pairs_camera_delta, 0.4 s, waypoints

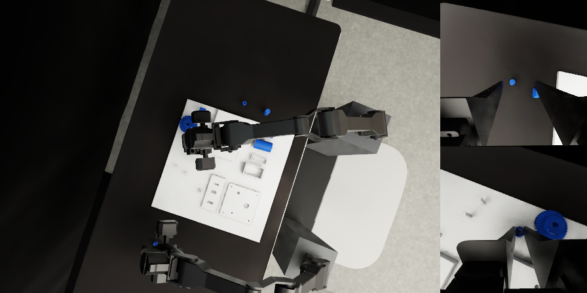R -89 -13 1164, -53 8 85, -9 -100 4, 12. L -204 315 1124, -52 -5 85, 10 -99 1, 57. Camera 1196, 0 -4 -100

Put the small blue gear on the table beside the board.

R: position x=+1 y=-2 z=-9 rotation rx=+0.0 ry=-0.1 rz=-0.1 grip=-8 | L: position x=+0 y=+0 z=+0 rotation rx=-0.2 ry=-0.2 rz=+0.5 grip=+1
